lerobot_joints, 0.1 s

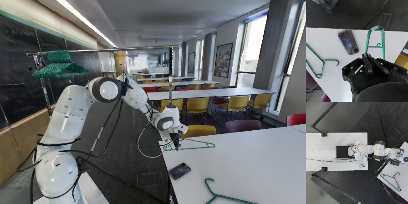R joints 0 27 -12 -113 11 150 18, 642 -137 133, 16 -4 -99, 60 80 6, 6. Camera -22 -540 721, 70 66 -29, 68 -73 -3
{"j1.pos": 0.5, "j2.pos": 27.4, "j3.pos": -12.5, "j4.pos": -113.2, "j5.pos": 10.6, "j6.pos": 149.7, "j7.pos": 18.2, "grip.pos": 7}

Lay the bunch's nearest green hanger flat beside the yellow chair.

{"j1.pos": 1.9, "j2.pos": 35.1, "j3.pos": -14.3, "j4.pos": -106.2, "j5.pos": 9.2, "j6.pos": 150.8, "j7.pos": 22.0, "grip.pos": 0}
